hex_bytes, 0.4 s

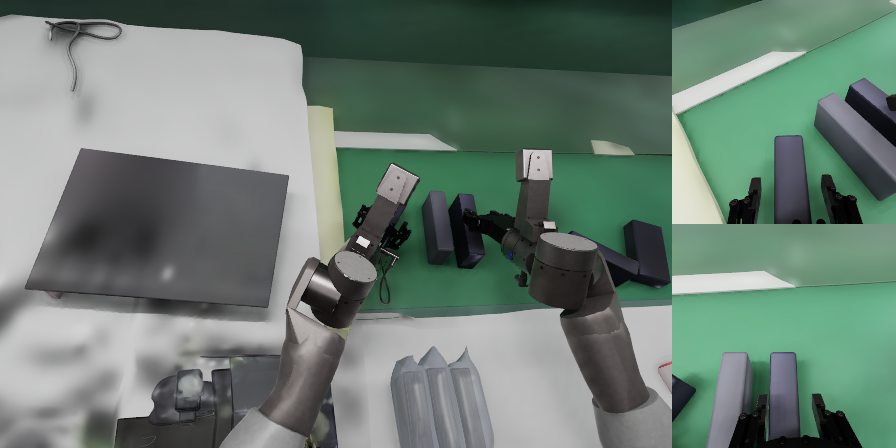R 350 631 420, 0 68 74, 100 0 0, 42. L 175 646 407, 43 52 74, 87 0 -50, 57. Camera 682, 11 85 51, 99 -13 0

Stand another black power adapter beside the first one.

8ECB846C478F7B386567B7417F487F800800800330
